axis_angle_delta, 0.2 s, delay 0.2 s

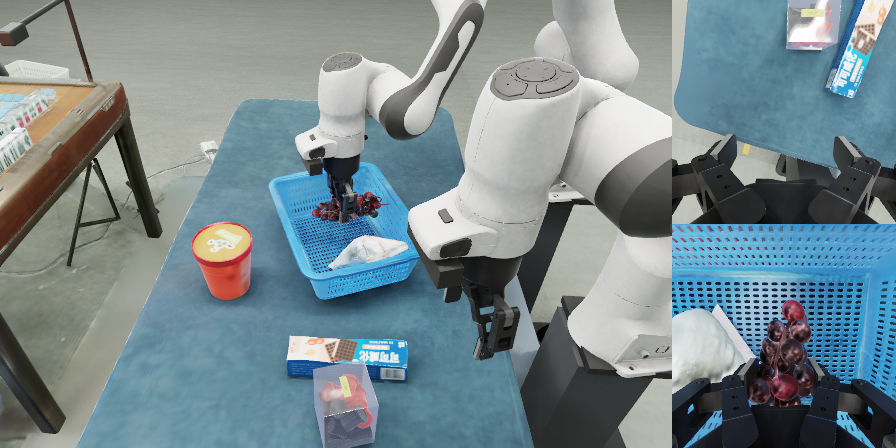R 517 24 94, -1 2 -100, 37 -93 -2, 44. L 333 457 263, 0 0 -100, 30 -96 0, 85. Camera 474 871 765, 5 -76 -64, -100 -7 1

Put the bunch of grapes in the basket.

right position: 1.6 0.6 -6.5; rotation: -0.67 -0.08 -0.74 1.7; gripper: 1.5
